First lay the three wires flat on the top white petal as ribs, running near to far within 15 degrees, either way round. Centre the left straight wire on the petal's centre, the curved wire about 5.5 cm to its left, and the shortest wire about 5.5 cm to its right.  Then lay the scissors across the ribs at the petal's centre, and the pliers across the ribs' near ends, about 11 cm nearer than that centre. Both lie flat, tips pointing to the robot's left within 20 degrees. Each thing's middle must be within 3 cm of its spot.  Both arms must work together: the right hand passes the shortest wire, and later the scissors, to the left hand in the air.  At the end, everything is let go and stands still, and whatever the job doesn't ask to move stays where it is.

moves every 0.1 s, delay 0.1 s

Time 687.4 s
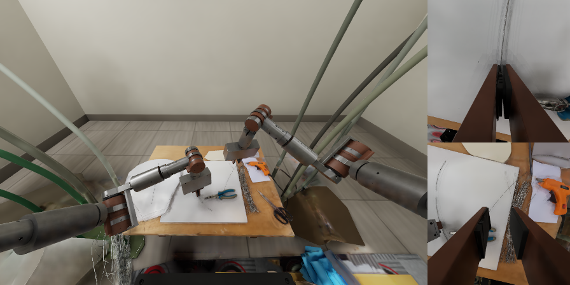C538 R530636384491594533597501524022e603595333 L481671359499600502590500544002e417616319 E500537

L497493499
L494490497
L496493498
L498498500
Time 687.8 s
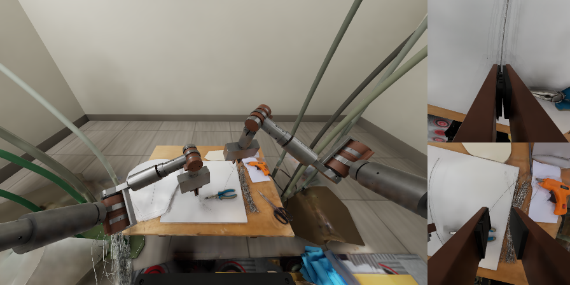C538 R530636384491594533597501524022e603595333 L480668358499600502590500544002e416616319 E500537

hold
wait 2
L497500502e498502499
L486499506500502499499e493506497
L472498511500504499499e486511495
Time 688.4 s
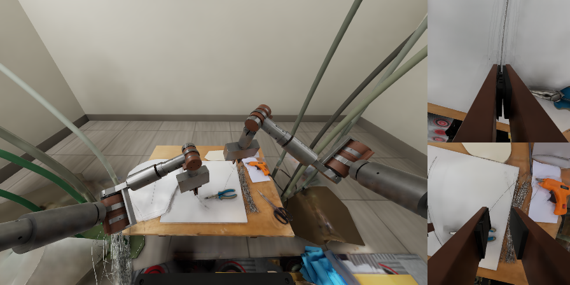C538 R530636384491594533597501524022e603595333 L479667359500600502590499543002e414617319 E500537

L458498516500504499499e481515492
L445498518500503500499e477518489
L432499518500503500499e473519486
L423499515500503501499e471520484
